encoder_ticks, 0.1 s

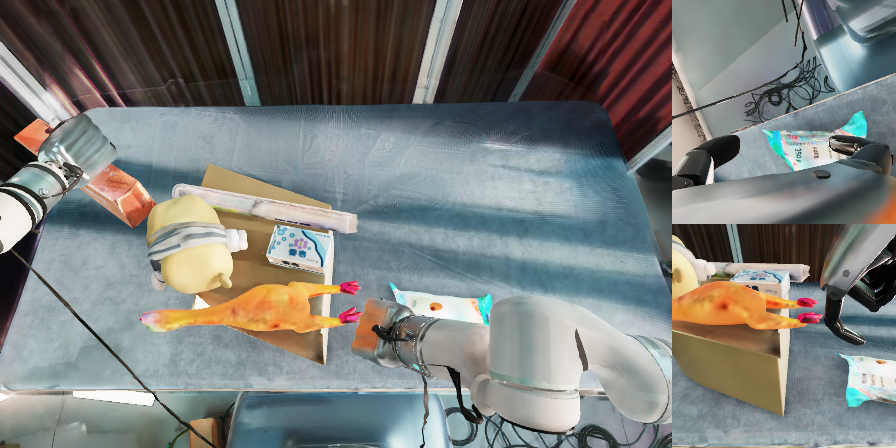R joints 66 -61 70 -119 90 69 -163, 276 -114 246, -28 -48 -83, 40 73 -56, 71, tips 1 83 130, -8 142 145, -16 79 91, -33 80 78, -49 79 65. L joints -48 -55 -35 -72 -29 4 158, 603 409 307, 29 57 -77, 88 -47 -2, 48, tips -11 92 125, 2 131 151, 11 78 90, 26 80 78, 42 87 67. Camera 180 -25 856, 47 1 -88, -3 -100 -2
2793,1357,2842,693,3071,2836,196,71,1,83,130,-8,142,145,-16,79,91,-33,80,78,-49,79,65,1500,1426,1651,1229,1721,2091,3845,48,-11,92,125,2,131,151,11,78,90,26,80,78,42,87,67

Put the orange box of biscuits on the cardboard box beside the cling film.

2793,1357,2842,693,3071,2836,196,70,0,83,130,-8,143,145,-16,79,91,-33,80,78,-49,79,65,1384,1434,1715,1236,1662,2185,3808,0,-11,92,125,2,131,151,11,78,90,26,80,78,42,87,67
